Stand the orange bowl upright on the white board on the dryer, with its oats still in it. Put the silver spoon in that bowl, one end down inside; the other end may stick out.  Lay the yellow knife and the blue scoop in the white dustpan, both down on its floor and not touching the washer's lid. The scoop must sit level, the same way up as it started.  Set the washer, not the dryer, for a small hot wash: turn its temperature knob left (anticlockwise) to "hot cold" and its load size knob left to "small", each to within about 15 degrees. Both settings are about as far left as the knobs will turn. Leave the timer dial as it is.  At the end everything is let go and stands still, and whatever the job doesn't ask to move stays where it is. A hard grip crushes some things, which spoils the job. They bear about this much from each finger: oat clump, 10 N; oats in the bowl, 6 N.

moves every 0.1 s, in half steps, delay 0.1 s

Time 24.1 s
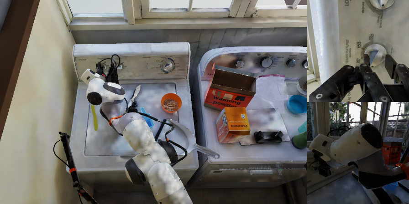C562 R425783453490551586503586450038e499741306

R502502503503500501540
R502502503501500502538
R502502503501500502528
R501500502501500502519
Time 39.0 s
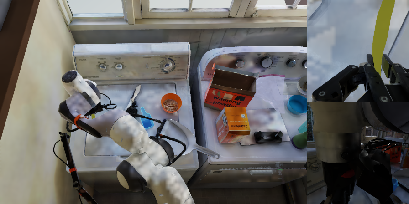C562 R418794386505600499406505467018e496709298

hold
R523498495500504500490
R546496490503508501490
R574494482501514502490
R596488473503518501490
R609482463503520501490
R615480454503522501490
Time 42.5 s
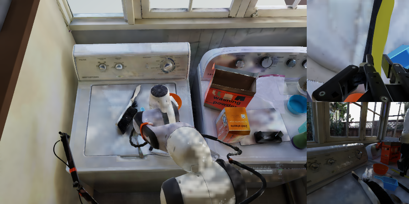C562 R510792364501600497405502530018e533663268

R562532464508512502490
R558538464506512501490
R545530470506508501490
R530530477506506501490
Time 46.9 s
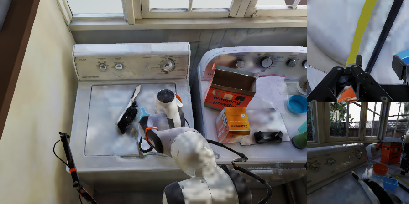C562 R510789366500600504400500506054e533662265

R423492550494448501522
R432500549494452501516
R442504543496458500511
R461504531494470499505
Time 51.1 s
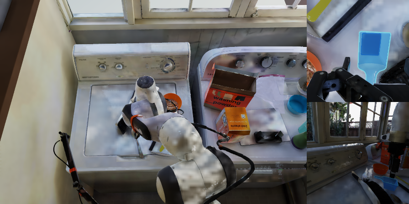C562 R491793376499600500407499464083e530670279

R498578508504504500500
R497562511
R497548511503504498500
R498530513505504497500
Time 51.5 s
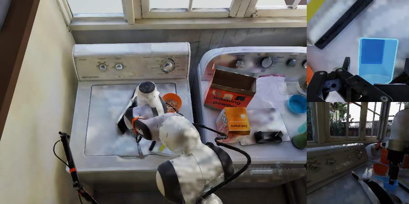C562 R491801376498600499407498464083e530672282

R497520514505504497500
R497514514506502499500
R497512514506502499500
R497512514505502497500
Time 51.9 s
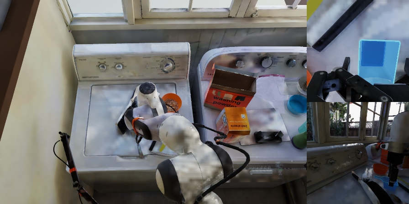C562 R491802376498600499407497464083e529673283

R498512513505502497500
R499512510505502497460
R498510508503502498460
R499506506502502499460
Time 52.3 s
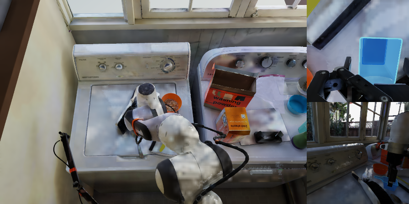C562 R491803377499600501406499465070e529673284

R499502503500502500460
R501498502500500500460
R501500502500500500460
R501498502500500500460
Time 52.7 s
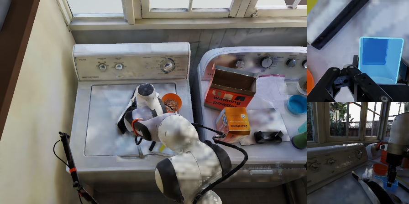C562 R491803378499600502406500466059e529673284

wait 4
R499480498
R499460498
R501430497
R502406492
R502420485
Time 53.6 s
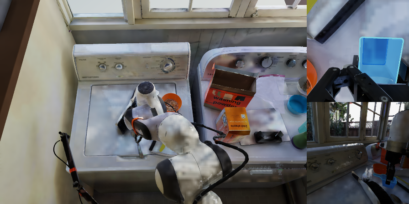C562 R491798380499600504406501466059e529672283

R499442479
R497470476494498501490
R496488474494498501490
R497496476493498504490
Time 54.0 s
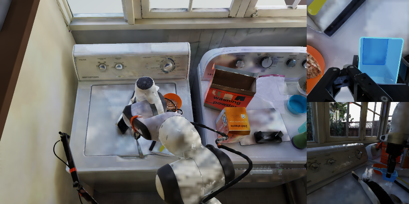C562 R491791381500600504406502466059e529670279

R497496476493498504490
R499494479495498503490
R502494485
R504492491
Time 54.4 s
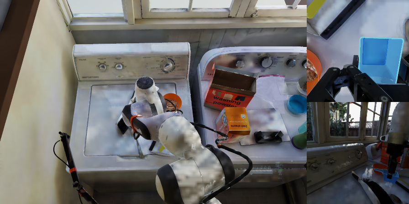C562 R490791378499600502406500466059e529670279

R503494493
R502496496
hold
hold
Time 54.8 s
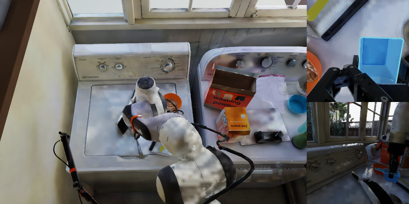C562 R491790377499600502406499465059e530669278

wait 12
R499480503500496500490
R501460502500494500490
R508420497500486500490
R517386489499480498490
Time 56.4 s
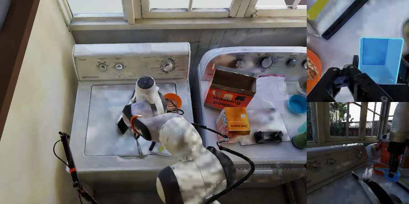C562 R491788378498600502407499463059e530668276

R538370474499478498490
R555368459499476498490
R571400447498478497490
R580432436498478497490
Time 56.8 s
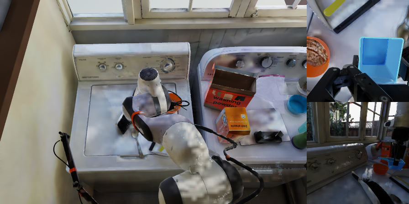C562 R498768375499600502413500451059e532663266

R576462436498482497490
R578482433497482499490
R582490431497482499490
R586492430499482498490
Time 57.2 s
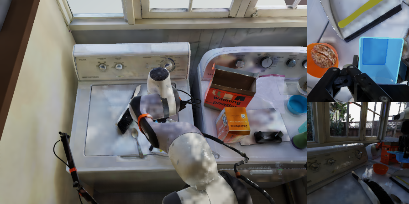C562 R507765368499600501417500444059e533659257

R588500429499482498490
R588506429499482498490
R571508440502486499490
R560528449503486501490
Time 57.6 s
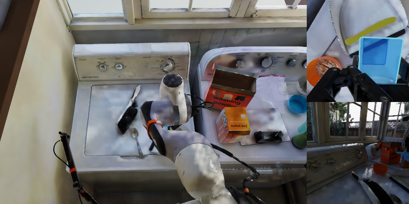C562 R520766359500600499423499437059e535657249

R551548454504484500490
R544556461504484500490
R537572468503484501490
R532580476504484500490
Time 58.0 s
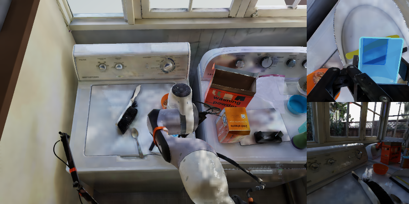C562 R526773353500600498427499432059e535657247

R528586480504482500490
R520594487503484501490
R516594492502484499490
R513586499502486499490
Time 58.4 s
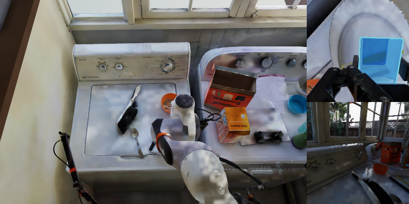C562 R528786349499600499433499426059e536657249

R511570503503488498490
R510556505503492498490
R511546507503494498490
R510538508
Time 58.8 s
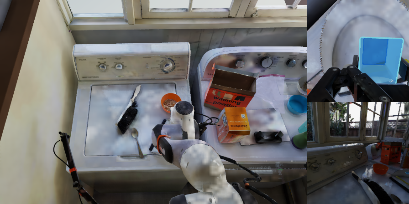C562 R528795349498600499435498424059e536659255

R510532508
R510528508
R511522507
R511520507
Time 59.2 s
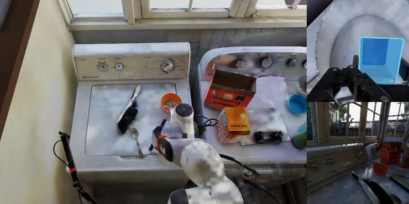C562 R528799349498600499436498424059e537660258

R511520507
R510522505
R510520505
R510514505
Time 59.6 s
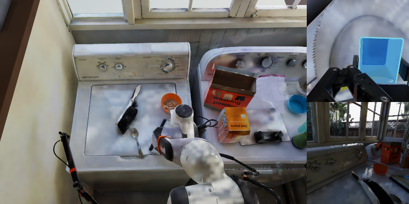C562 R528801349498600499436498423059e537660260

R510510508
R510506508
R510504508
R510504508
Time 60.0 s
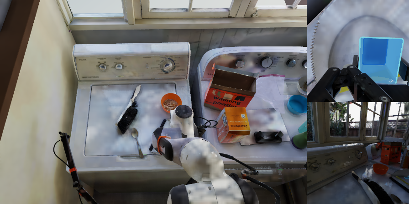C562 R529802349499600499436498423059e537660260

R508504505
R504504502501500497518
R500502500502500499518
R497500499500502500518
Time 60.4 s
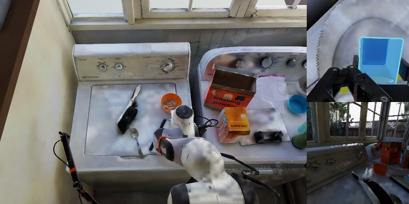C562 R530802349500600500437500422066e537660261

R496500500500502500512
hold
hold
hold
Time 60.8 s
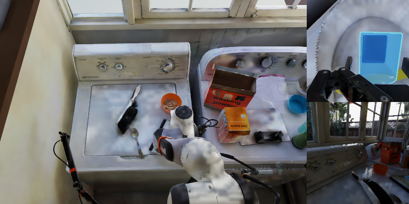C562 R530803349500600500437500423078e537660261

hold
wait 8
R500480500
R500460500
R488440500500506500500
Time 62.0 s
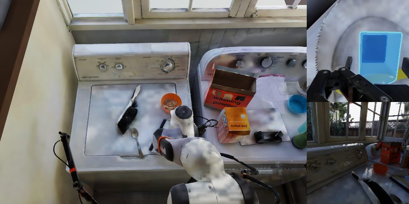C562 R530801350500600501436500423078e537660259

R476424496500512500500
R448424492500520500495
R424432491501526502495
R433454487501520502500
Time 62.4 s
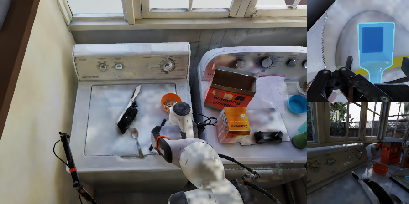C562 R525793351501600502430502428072e536659255

R424470488501522502494
R422480487499526503494
R422484487499526503500
R412488491499526503495
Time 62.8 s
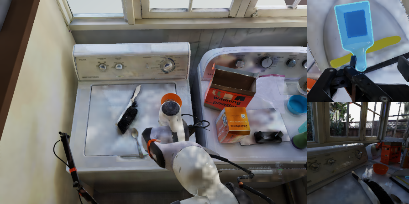C562 R514790350500600504422503437066e534658253

R409490493501528502495
R408494496501528502500
R405500498501530502494
R407506501501530502494
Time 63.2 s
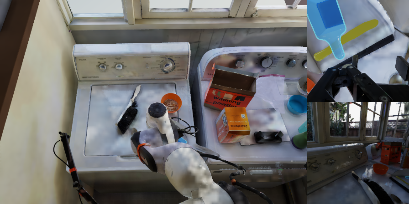C562 R500789349500600505414503449060e532658253

R413510504501528502495
R436510507501520502500
R445510510501516502500
R452510511501516502500
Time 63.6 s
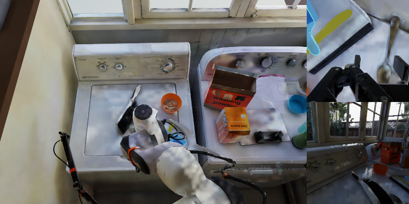C562 R488790349500600506408503461055e529659255

R454510510501514502500
R456508509501512502500
R460508508501510502500
R466506507501508502500
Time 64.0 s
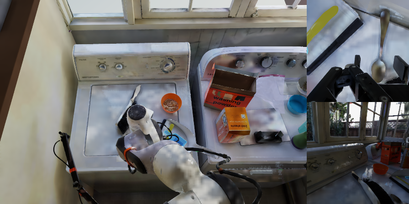C562 R484791349500600506406502466055e529660257

R471506506501506502500
R473504505501506502500
R473504505503506501500
R475504506
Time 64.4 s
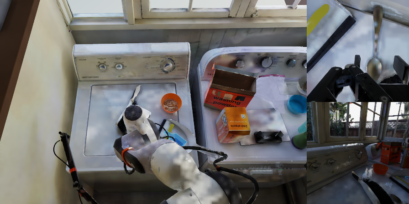C562 R481791349500600507405502470055e528660259

R480504505
R484504505
R489502505
R492502505
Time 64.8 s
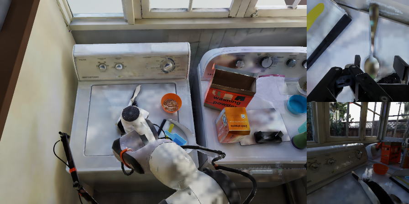C562 R479792349501600507404503471055e527661259

R490502504
R492502503
R492502503
R497500502
hold
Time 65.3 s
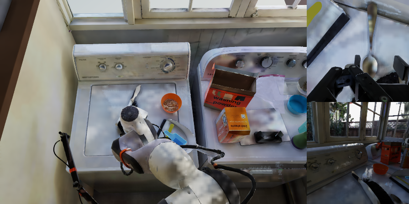C562 R478792349500600508404502471055e527661260

R502500503
R504500502
hold
hold
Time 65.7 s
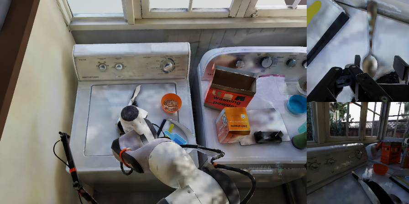C562 R478792350500600508404502471055e527661260

hold
hold
R500518500500500500474
R502536499500500500474
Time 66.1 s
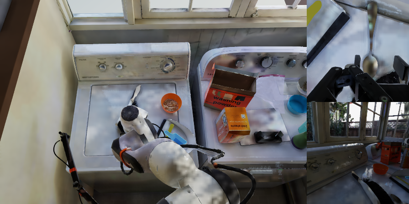C562 R478792350500600508404502471047e527661262

R501560502498500501477
R503578501498500501487
R503580501
R506576501
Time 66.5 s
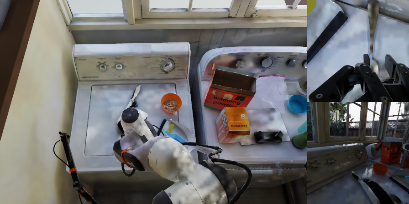C562 R477800350500600507405502470028e527663266

R506556501
R507540503
R505522504
R505512504
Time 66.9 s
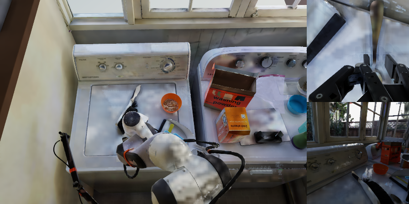C562 R478808350499600507405501470028e526666272

R502504503
R502502503
R502502503
R504502502
R504502502
R504502502
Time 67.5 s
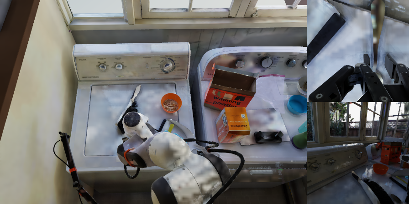C562 R478809351499600507405501470028e526667273

R503502501501500497472
R500500500502500499472
R499500498500500500475
R500500500500500500485
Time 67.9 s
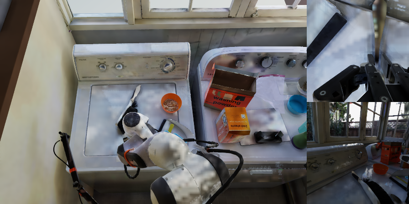C562 R478809351500600507405502470006e525667273

R502500499500500500494
R502500499500500500494
R502500499500500500494
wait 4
R500484500
R500470500
R500444500
R501418497
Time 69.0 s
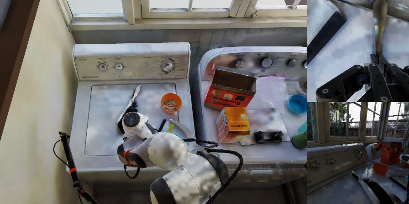C562 R478808352500600508404502471006e525666271

R502404492
R503398486
R504422483
R506450482494496499494
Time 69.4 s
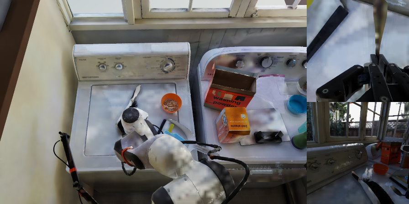C562 R477796353500600510404502472006e526663266

R507474484494496499494
R507490484494496499494
R505494485493498500494
R505494485493498500494
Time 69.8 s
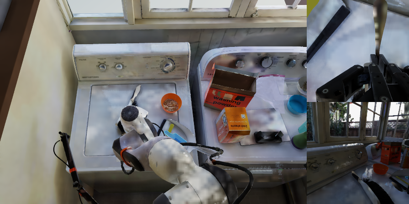C562 R478794352500600509404503471006e527662263

R503492489
R500490493
R501492497
R499494498
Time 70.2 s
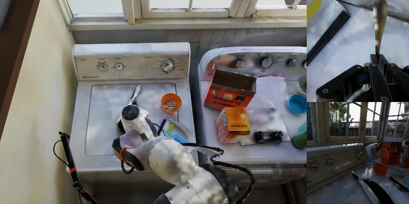C562 R478793351500600507405502470006e527662262

hold
hold
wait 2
R512490511498494497494
R523478521495488492494
